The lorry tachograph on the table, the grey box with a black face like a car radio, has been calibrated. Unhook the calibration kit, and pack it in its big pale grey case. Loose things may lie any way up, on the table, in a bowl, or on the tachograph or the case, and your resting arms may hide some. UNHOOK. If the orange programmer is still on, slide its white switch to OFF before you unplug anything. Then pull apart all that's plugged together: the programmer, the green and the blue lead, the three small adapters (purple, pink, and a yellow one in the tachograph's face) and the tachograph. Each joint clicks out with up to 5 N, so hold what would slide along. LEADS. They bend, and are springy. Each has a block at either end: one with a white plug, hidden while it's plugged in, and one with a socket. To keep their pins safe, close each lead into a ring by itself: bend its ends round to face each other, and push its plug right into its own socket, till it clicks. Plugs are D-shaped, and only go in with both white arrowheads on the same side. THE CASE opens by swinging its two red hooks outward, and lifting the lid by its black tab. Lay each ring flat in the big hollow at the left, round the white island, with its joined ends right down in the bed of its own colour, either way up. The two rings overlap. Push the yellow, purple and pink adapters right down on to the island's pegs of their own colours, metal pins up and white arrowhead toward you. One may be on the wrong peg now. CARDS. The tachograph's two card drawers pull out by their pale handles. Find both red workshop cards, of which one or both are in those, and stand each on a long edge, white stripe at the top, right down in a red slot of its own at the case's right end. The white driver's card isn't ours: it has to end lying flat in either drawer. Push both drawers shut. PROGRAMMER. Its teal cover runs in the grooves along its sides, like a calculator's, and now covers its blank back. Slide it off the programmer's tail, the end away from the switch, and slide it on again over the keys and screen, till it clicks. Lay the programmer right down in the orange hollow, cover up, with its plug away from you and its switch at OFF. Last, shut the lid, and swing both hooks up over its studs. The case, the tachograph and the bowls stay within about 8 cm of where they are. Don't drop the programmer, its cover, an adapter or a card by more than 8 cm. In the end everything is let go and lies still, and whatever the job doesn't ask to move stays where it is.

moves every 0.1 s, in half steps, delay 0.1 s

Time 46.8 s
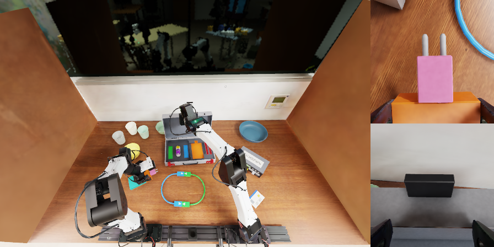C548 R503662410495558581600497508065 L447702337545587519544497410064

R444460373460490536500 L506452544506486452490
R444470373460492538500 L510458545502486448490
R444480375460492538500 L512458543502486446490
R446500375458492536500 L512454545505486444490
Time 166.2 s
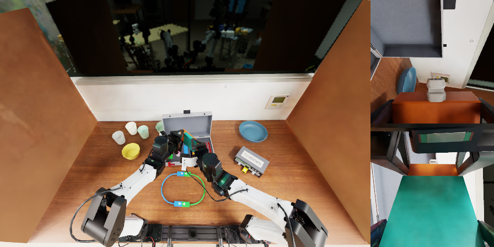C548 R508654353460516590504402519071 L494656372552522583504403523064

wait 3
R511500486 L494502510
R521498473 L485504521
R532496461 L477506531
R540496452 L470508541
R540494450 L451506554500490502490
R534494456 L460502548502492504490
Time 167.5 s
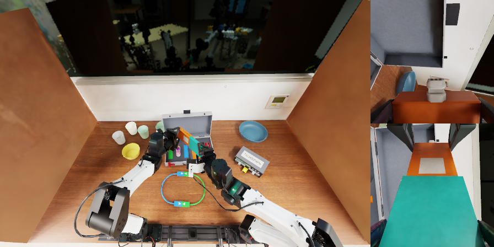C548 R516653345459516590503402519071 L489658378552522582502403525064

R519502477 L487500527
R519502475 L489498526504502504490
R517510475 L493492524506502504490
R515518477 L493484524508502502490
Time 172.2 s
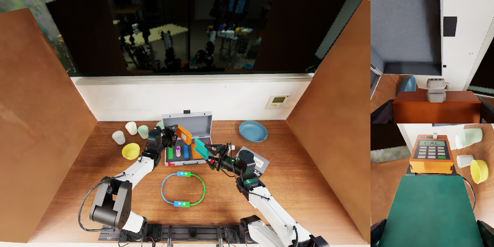C548 R522651343419510558499598481071 L486658383552521583504403523064

R504502504
R502500504
R502498502
hold
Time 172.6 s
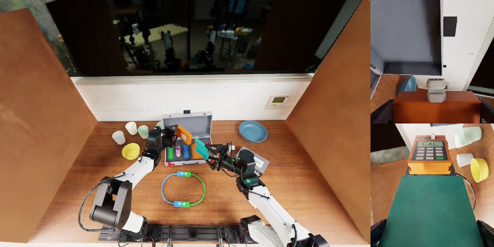C548 R523652344419511558498598479071 L486658383552521583504403523064

R500496500
R500496500
hold
R500496500
R500496500
R500496500
R500496500
R500496500
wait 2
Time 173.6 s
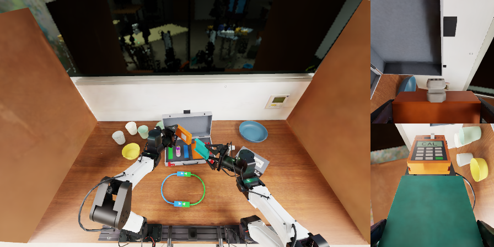C548 R523652344419511557498598479071 L486658383552521583504403523064

R500496500
R500496500
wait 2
R500496502
hold
L506500490
R500496500 L513500483
L513502483
L513502477
L519502471498502500490
L522504467
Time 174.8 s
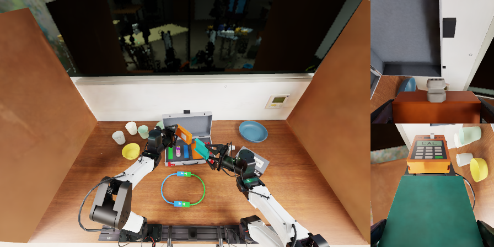C548 R523652344419511557498598479071 L486658383551521583504403522064

L520504463
L516510463
L516516461494502500490
L514520465492502500490
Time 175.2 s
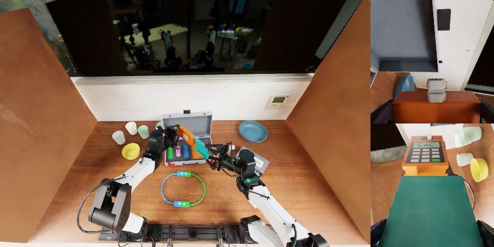C548 R523651344419511557498598479071 L489656381552520583504402521064

L509520468492502500490
L507520472492500500490
L505520472492500500490
L505520472494502502490
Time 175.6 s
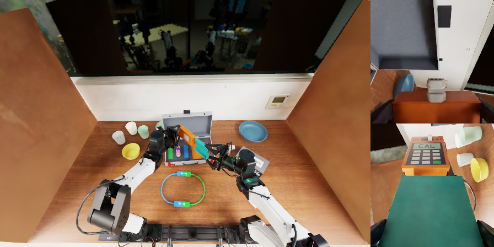C548 R523651344419510558498598479071 L490656380552520583504402521064

L505520472494502502490
L505514480
L505508488
L502506496
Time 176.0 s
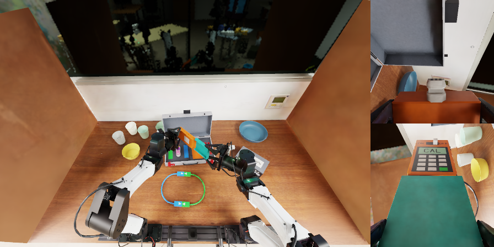C548 R523651344419510558498598480071 L490658377552522582504403523064

L500504498
hold
hold
hold
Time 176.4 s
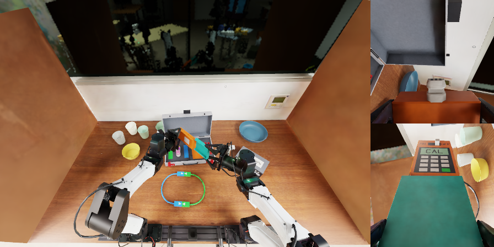C548 R523651344419510558498598480071 L490658377552523582505403524064

hold
L502498496
L506496494
L508496492
L508496492
L506496492500500498490
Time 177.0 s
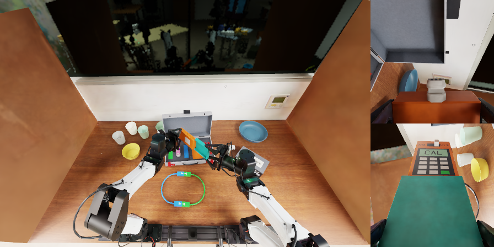C548 R523651344419510558498598480071 L491658376553523582505403524064

L506496492
L506496492
L506496490
L504498494
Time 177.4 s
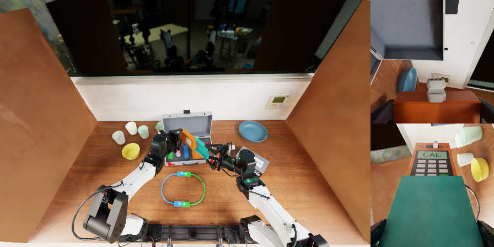C548 R523651344419510558498598480071 L493657374553522582504403524064

hold
hold
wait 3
R491504512 L508498494
R483506523 L513498489
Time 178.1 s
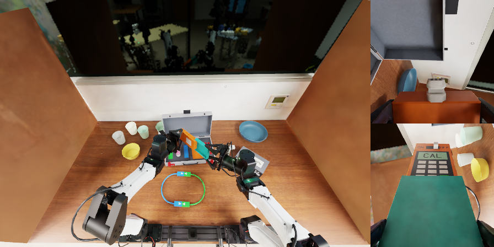C548 R523651344419510558498598480071 L493657374552522583504403524064

R478508533 L517496485502502498490
R472510535 L519496481
R472510537 L517498483500504500490
R472508537 L515496485
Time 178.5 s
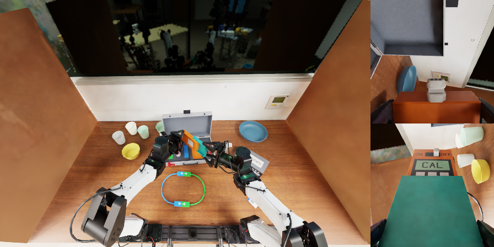C548 R520652348418510557498598480071 L495657371553522582504403524064

R483506527 L510496490
R483508523 L513498489500504500490
R483508525 L513498489
R481510527 L513498489
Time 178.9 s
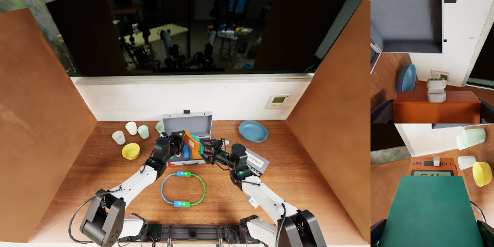C548 R517652352418510557499598480071 L496656370552522582504403523064

R487510519 L512500491
R489510518 L512500491500506498490
R489508518 L512500491500506498490
R485508519 L513498489500506498490
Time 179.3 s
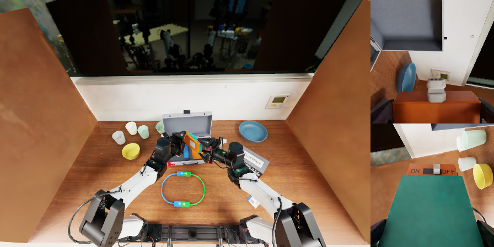C548 R515653354419511557499598480071 L497656369552522583504403524064

R485508521 L517496485502508498490
R485506521 L521494483502510498490
R489508520 L525496483500514498490
R491506520500508498490 L529496481500516498490
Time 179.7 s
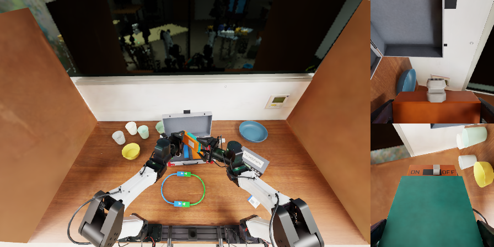C548 R513653355417510555498598479071 L495656369548522585503403524064

R493508518500508498490 L533494481500518498490
R493506518500508498490 L533496481500518498490
R495508518500508498490 L533496481500518498490
R495508518500508498490 L533496481500518498490
R495508518500508498490 L533496481500518498490
R495508518500508498490 L533496481500518498490
R497506512500506498490 L525496487500514498490
R498504510 L518498491500512498490
R500504506500504500490 L514498495500510498490
R500504506 L514498495500510498490
R500502504 L510500496500508500490
R500502502 L504500500500506500490
R502502500500502500490 L500500504500504500490
R502500496 L496500508500500500490
R502500496 L496500506
R502500496 L498500506
L498500506
L498500506
L498500506
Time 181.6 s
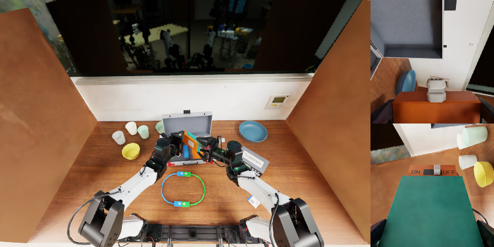C548 R513653355417510555498598479071 L495656369548522585503403524064

L498500506
L498500506
L498500506
L498500506
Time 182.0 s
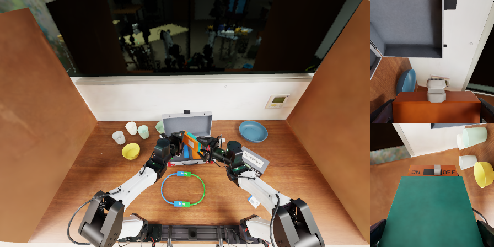C548 R513653355418510556498598479071 L495656369548522585503403524064

L498500506
L498500506
L498500506
L498500506
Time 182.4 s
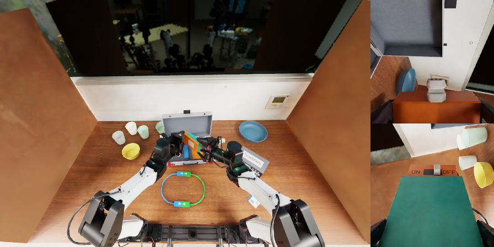C548 R513653355418510556498598479071 L495656369549522584503403524064

L498500506
L498498504
L498498504
L498496504
L498498504
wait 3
L498498502500500500527
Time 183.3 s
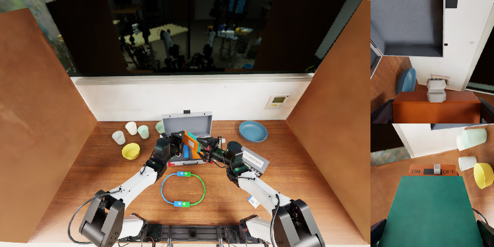C548 R514653355418510557498598479071 L495656370549522584503403524064

L498498502500500500527
L500498500500500500522
L504506496
L504508494
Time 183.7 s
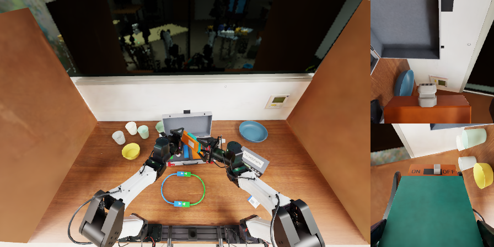C548 R514653355418511557498598479071 L495655371548521585502403523090

L504508494
L504508494
L504508494
R498506508506500490490 L490506465492504506500
R493512514511502478490 L473504437483508511500
R491522520522504461490 L467494442481516517500
R489518528534508448490 L468488464479522521500
R492508536547508440490 L482496499477528527500
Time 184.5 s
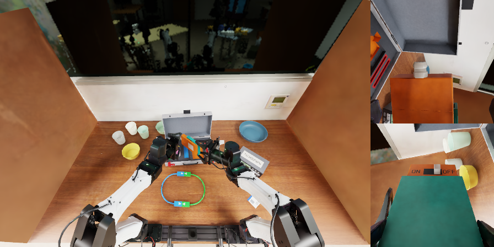C548 R513659354420521556510597478071 L490658363548538579511408537090

R494506540553510434490 L497486516483534527500
R496510542553510432490 L507492528487536531500
R496514542551512430490 L509502532486538533500
R496516542551512430490 L512504539490538538500
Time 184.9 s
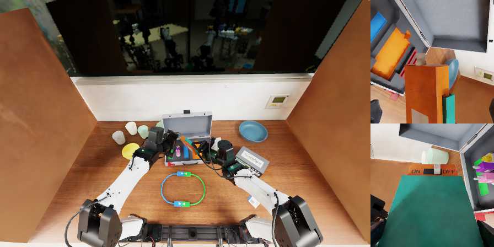C548 R511665357430534563540591496071 L488660365550559563531419550090

R498518544549514428490 L514504543494538538500
R500520544547514428490 L516508545498538542500
R502522544547516428490 L520514547500538542500
R502520544547516428490 L522520547504536546500
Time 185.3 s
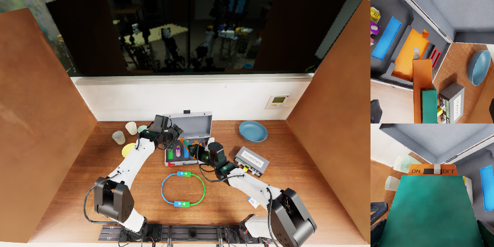C548 R508672359444542572569572511071 L490661372546575548555434550090

R502520544547516428490 L526526547506536550500
R504524542545518428490 L528532543508532552500
R506526542543518428490 L526536545512530555500
R508532538541518426490 L524546543513526557500
